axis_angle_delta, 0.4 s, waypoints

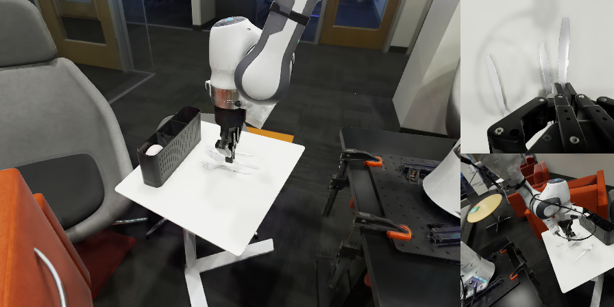R 501 -105 59, -3 0 -100, 21 98 -1, 8. Camera 403 480 532, 13 -78 -61, -98 -18 2

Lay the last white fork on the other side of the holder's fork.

position: 1.1 6.1 -1.0; rotation: 0.03 -0.09 1.00 11.5; gripper: 0.0
